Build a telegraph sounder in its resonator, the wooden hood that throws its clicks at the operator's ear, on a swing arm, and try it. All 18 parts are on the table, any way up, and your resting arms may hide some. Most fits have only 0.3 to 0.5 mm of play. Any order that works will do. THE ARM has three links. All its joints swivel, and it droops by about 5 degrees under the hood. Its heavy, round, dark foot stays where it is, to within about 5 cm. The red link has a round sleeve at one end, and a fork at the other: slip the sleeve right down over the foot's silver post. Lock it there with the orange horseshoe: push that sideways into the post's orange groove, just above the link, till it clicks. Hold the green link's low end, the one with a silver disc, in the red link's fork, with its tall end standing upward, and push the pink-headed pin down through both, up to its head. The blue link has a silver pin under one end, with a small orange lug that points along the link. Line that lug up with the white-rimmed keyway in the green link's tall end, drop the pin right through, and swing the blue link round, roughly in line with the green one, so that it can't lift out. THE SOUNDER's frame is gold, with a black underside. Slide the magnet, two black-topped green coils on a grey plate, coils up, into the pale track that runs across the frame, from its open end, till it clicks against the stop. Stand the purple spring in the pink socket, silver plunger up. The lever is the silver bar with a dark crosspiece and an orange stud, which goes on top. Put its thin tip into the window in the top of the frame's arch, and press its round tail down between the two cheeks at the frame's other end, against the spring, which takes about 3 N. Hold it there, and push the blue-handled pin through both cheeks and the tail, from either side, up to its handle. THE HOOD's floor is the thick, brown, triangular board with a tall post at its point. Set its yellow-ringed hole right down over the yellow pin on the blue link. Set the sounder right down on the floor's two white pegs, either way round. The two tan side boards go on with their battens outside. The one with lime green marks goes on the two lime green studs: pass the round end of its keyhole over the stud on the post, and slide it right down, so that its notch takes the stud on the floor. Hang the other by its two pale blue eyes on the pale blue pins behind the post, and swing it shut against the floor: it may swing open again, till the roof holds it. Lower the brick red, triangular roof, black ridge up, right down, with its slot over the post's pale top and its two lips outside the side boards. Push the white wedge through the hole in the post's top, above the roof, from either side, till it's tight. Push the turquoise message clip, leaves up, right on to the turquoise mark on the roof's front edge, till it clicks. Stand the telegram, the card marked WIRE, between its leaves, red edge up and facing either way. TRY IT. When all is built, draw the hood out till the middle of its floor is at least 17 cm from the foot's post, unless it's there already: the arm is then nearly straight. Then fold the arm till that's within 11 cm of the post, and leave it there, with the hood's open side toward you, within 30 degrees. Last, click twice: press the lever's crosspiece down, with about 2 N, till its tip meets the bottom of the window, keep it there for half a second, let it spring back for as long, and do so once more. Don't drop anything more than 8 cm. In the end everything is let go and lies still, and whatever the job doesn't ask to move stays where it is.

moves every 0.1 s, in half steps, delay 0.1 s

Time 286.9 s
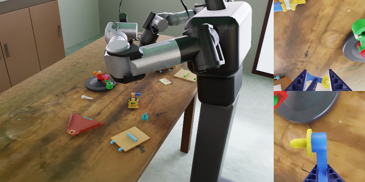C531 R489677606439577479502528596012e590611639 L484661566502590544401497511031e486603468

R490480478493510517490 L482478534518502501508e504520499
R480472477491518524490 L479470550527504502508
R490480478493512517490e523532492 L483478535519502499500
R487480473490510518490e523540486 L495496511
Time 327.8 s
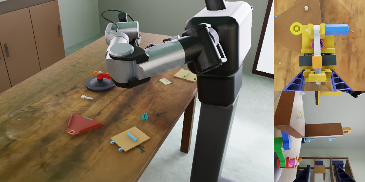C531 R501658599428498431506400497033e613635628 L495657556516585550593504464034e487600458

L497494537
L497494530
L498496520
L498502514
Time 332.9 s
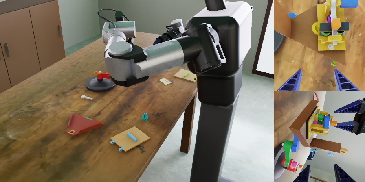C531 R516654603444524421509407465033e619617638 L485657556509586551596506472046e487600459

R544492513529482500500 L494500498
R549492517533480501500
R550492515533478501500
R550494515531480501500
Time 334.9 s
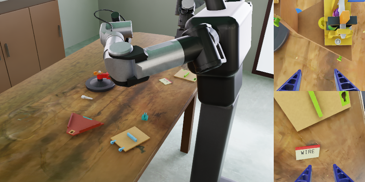C531 R564668619495595470565481426030e626568637 L484657556509586551596506472046e487600458

R528542504525474499500
R515524500513484500500
R513520500510488501495
R515526506516484501495e505514504
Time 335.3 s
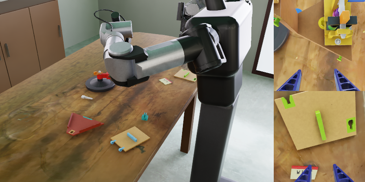C531 R567675621497599484574491434028e627570638 L484657556509586551596506472046e487600458

R520528502515484498500
R507514496508490500500
R507510498506494500500
R508512502508492500500
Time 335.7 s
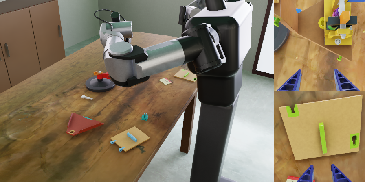C531 R570679621499600492579496439025e628572638 L484657556509586551596506472046e487600458

R510514501506492500500
R511514499507492498500e508524502
R511514499507492498500e510526503
R506512500506492500500
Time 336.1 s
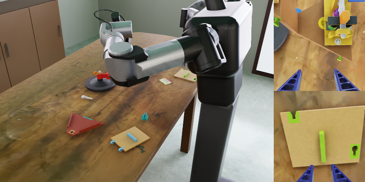C531 R572682621500600498583499444025e628575639 L484657556509586551596506472046e487600458

R506510502504494499500
R504504499
R501500498
R500500500
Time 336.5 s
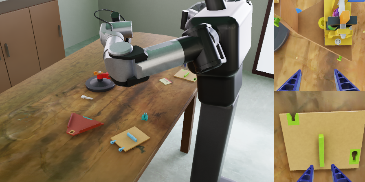C531 R573683622500600500584500446025e629579639 L484657556509586551596506472046e487600458

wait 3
R500518500
R500532500
R503528497
R500522500
R500522500
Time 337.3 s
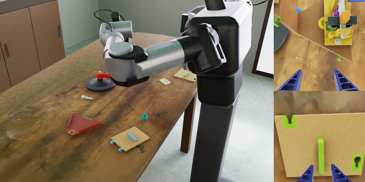C531 R573688622500600500585500447025e630586639 L484657556509586551596506472046e487600458

R500520500
R502514501
R502514501
R500514500
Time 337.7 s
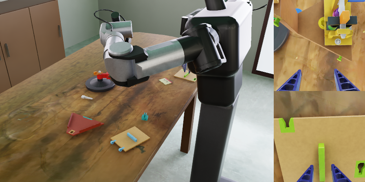C531 R573692622500600500585500447025e631590639 L484657556509586551596506472046e487600458

R500514500
R500512500
R502506501
hold
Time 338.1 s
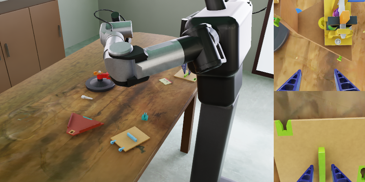C531 R573694622500600500585500447025e631593639 L484657556509586551596506472046e487600458

R500500500502502501475
R500500500502502501475
R502500499500500500489
R502502499498500499493
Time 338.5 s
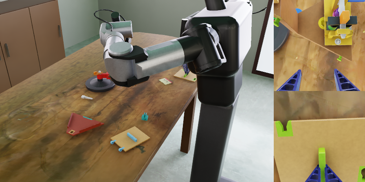C531 R573694622500600500584500446008e631593639 L484657556509586551596506472046e487600458

R502502501500500500493
R500500500500502500493
hold
hold
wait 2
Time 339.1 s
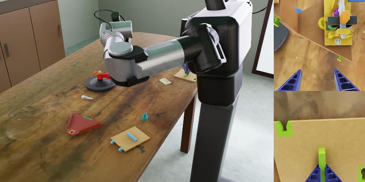C531 R573694622500600500584500446008e631593639 L484657556509586551596506472046e487600458

L499494502500486492500
L497488503499474481500
R500478500 L494486505500470479500
R500454500 L492486506500470479500
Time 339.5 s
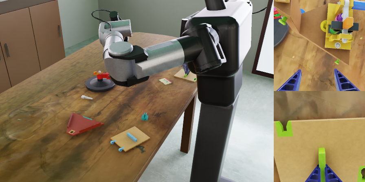C531 R574693621501600499584499445008e631591639 L484655557511585552599495488046e487599458

R473446494502496507493 L494488505499474481500
R452450486502494513493 L494488505499476483500
R451458483500494513493 L497490503500482485500
R447460482502494515493 L497492503500484485496
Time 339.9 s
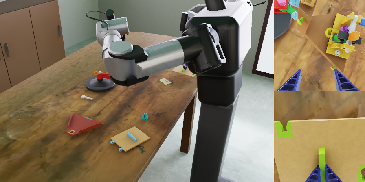C531 R567683619495600500585505448008e630585640 L483653558512583554598482504046e487599459

R441460480503494518493 L496492501498480485500
R436460477503492520493 L496492501498480485500
R458474486500494513493 L498494501500490492500
R460474486500494513493 L498496501500488492500
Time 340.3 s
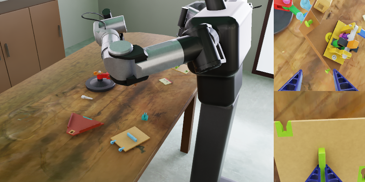C531 R557676615484599501586514451008e628586640 L482651558514582555595473516043e487599459

R447464482503492518493 L498494501500482487500
R436458477503492520493 L495492503498480485500
R460474486500496513493 L494494500498488491500
R460474486502496513493 L496494501498490491500
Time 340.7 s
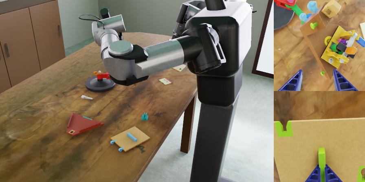C531 R547670612473596500586524454008e626590641 L482650559515581557590465526043e487599459

R449464483504494516493e482534505 L498494501498484485500
R438458475503490520493 L497492503499480483500
R458472486502494513493 L498494501500488492500
R460474486503496511493 L498494501500490492500
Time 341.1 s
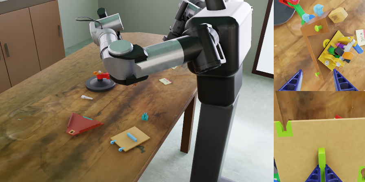C531 R538664608463593501584534458008e622595642 L482648560516580558583457536043e487599459

R449466481504494516493 L498494501498484487500e501510502
R440458476504492520493 L493494502496480484500e501510504
R463474485503496511493 L498496501499488489500
R463474485503496511493 L498496499499488489495
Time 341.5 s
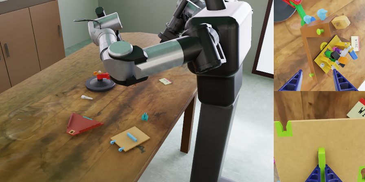C531 R528658605454589502582543462008e616600643 L481647560517579559575451545043e487600460

R449466481504494516493 L498494501498484485495
R440460476504492520493 L495492503498482485500
R463474485502496513493 L496494501498488491500
R463474485503496511493 L498494501498490491500
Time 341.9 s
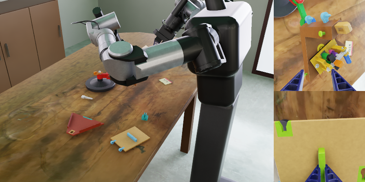C531 R519652601445583502578552466008e609604643 L481646560518578560565445553039e487600460

R449466481504494516493 L498492501498484485500
R440458478505494518493 L495492503499482483500
R462474487503498511493e466520494 L496496501498488491500
R463474485503496511493e466520494 L498496501498488491500
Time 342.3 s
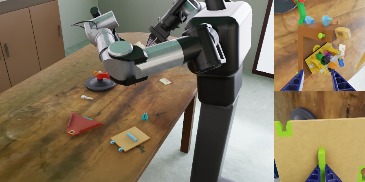C531 R509646597437577502573561470008e602607642 L480644561519577561553440559039e487599460

R449466483506496516493 L497492503498484485500
R440458478505494518493 L495490503499482483500
R465474483503496511493 L496494501498490491500
R462474487505496512493 L498496501498490491500
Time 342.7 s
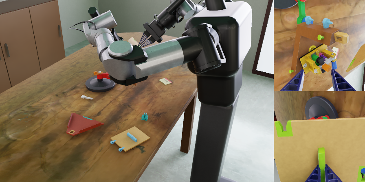C531 R500639594429570502568569473008e594610640 L480643562521576562541436565039e487599460

R450466479506496516493 L498494501496484484500
R442458477505496518493 L495492503497482482500
R465474485503496511493 L496496501498490491500
R462474487505496512493 L498496501498490491495
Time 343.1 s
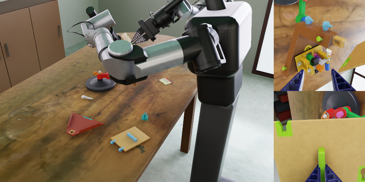C531 R491633590422563502561576477008e586612638 L479641562522575563528434569039e487599460

R449466481506496516493 L498492501496484484495
R441458474505496518493 L495492503497482482500
R463474485503498509493e468512482 L498496501499490489500
R490490493e488510492 L498494501498486487500
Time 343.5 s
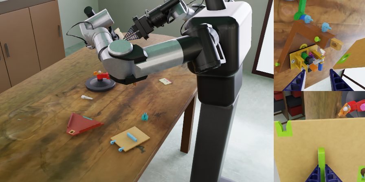C531 R481627587416555502553582481008e581613636 L479639563523573564515432572034e486599460

R498496499 L495490503494476477500
L493488504495474474500
L493488504495474474500
L493488502495474474500
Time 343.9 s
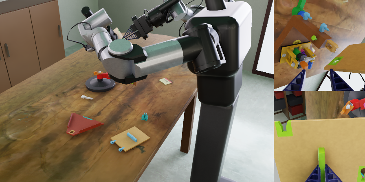C531 R481627587416555503554582481008e579614635 L479637564525571566488435575034e486598460

L493486502495476474500
L493488504493476473495
L493488504493474473495
L495488503493476473500
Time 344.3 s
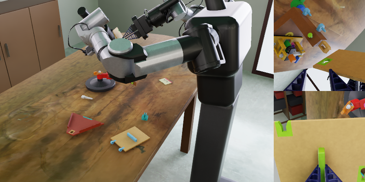C531 R481627586416555503553582481008e579614635 L478634565527568568462443573030e486598461

L493488502493476473500e499506504
L493488504493476473500e499506504
L496488505493476473500
L495488503492476472500
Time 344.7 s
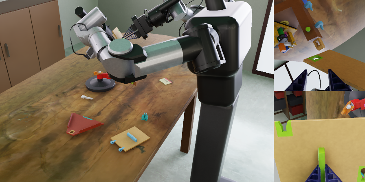C531 R481627587416555503553582481008e579614635 L477631566528566569439457566030e486598461

L493488502492478472500
L493488504494478471495
L494488505494478471495
L494490505492476472500
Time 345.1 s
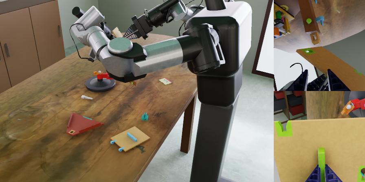C531 R481627587416555503553582481008e579614635 L476628567531563571421475556026e486597461

L493488504492476472500
L493486502492478472500
L493488502492478471500
L493488504492478471500
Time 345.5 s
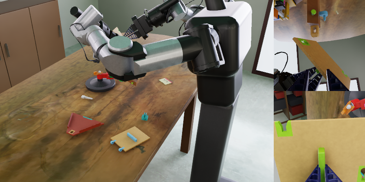C531 R481627587416555503553582481008e579614635 L475625568533561573410497543026e486596462

L493488504492478472500
L493486504492480472495
L493488502490480470495
L495490503490480470500
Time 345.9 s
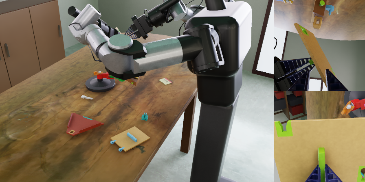C531 R481627587416555503553582481008e579614635 L474622569534558574406520527022e486594462

L496490505490480472500
L494488505490480472500
L493486504492480472500e499504504
L494494500494488484500e499506502
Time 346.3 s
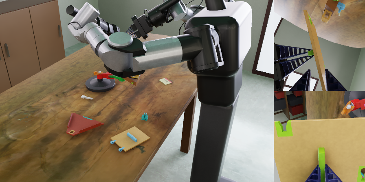C531 R481627587416555503553582481008e579614635 L473619570535556575410542511022e485593463

L498494501495490482500
L497492503492484472500
L497494503495490482500
hold
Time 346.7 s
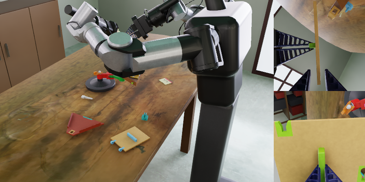C531 R481627587416555503553582481008e579614635 L473618571537554576416554503022e485594464

hold
hold
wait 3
L507510512
L514518523498500499500
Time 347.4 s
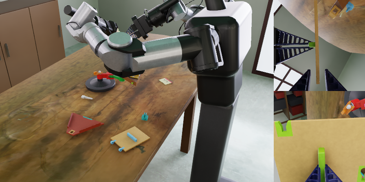C531 R481627587416555503553582481008e579614635 L473618572537553576416554503022e485594464

L515516521
L510510515
L508510515500502500500
L508512515
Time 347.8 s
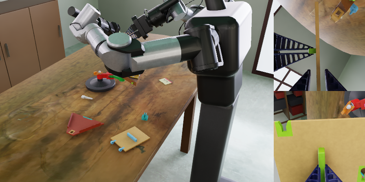C531 R481627587416555503553582481008e579614635 L476621576538554575416555503022e485595466

L503510511
L502508509
L503506509
L505508512
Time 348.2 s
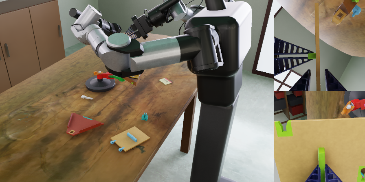C531 R481627587416555503553582481008e579614635 L476623578538554575416555503022e485596468

L505508510
L503504505
hold
L498500499500500500479
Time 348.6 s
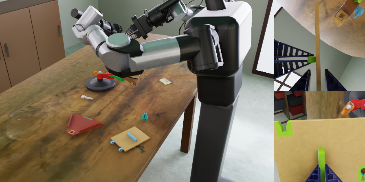C531 R481627587416555503553582481008e579614635 L477624579538554575416555503022e485597469

L498500499500500500479
L500500500500500500492
hold
hold
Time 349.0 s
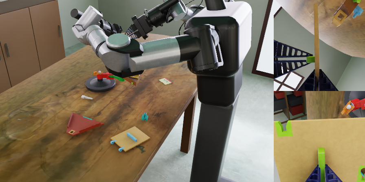C531 R481627586416555503553582481008e579614635 L477624579538554575416555503005e485597469

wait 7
R500500500500500500514
R500500500500500500510
R500500500500500500507
L496502499
hold
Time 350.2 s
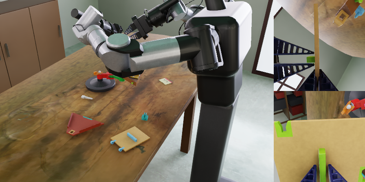C531 R481627587416555503553582481017e580613635 L477624579538554575417555503005e485597469

hold
R517488499
R534478500
R541472502
R543472504
R532482532 L504500493501504511496
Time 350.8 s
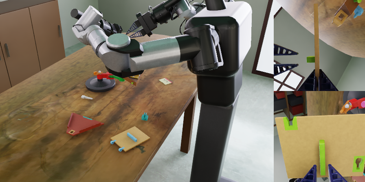C531 R489622587416555503553582481017e584611638 L477624579538554575416555503005e485596468

R520492558 L508498486504508522496
R515498561 L508494486506508523496
R511500562e562502510 L510496486506510523496
R509502567e565504507 L511498484505510525496
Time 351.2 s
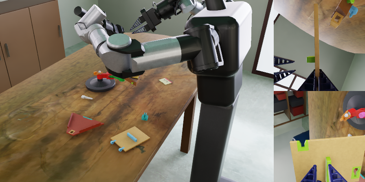C531 R492620598416554502553583482017e595608641 L479624576534558574409540511005e485595464

R508504563 L510498486504508522496
R510502565 L510498486504510522496
R511502570 L511496484503512526496
R510502565 L508496486504510522496
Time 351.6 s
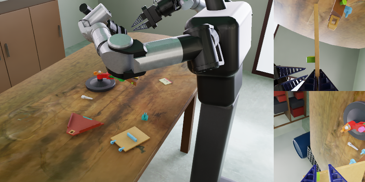C531 R494620612416554502553583482017e606607642 L481624573529562573405524518005e486594460

R508502563 L510496486504510522496
R509502569 L511498484503510526496
R510502565 L510496486502510521496
R506502535e516508496 L511496484501512525496
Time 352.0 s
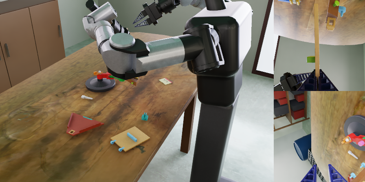C531 R495620625416555502553583482017e614605642 L483623570525564573404507526005e487591456

R502502509e503510497 L512498481501516532496
L517494478502518534496
L517496478502518534496
L517496478500518534496
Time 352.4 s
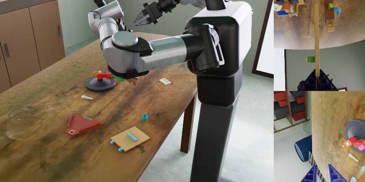C531 R496620626416554503553583481017e615606642 L485623565517569570409484538005e489589452

L516496480501518532496
L515496479499520533496e507494483
L515496477499520533496
L517496478499520531496
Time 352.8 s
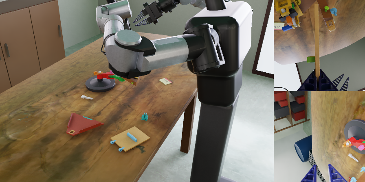C531 R496620626416554503553583481017e615606642 L488623561510573568422463550005e491586448

L515498477497520532496
L515498477495520532496
L516498480495520532496
L515500479495522532496
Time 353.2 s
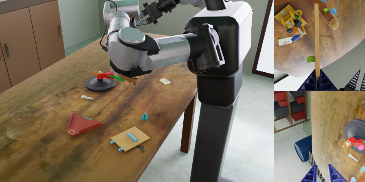C531 R496620626416555503553583481017e615606642 L491623556502576565441449562005e492583446

L515500477495522532496
L513502477493522531496
L515506477493522531496
L511510483493522529496
